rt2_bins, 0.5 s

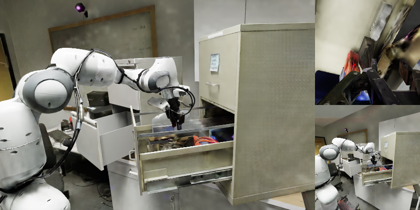R 596 -166 337, 22 -3 -97, 44 89 7, 37. Camera -174 -568 662, 81 54 -24, 54 -84 -6

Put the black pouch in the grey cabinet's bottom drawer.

0 128 116 120 128 129 116 138
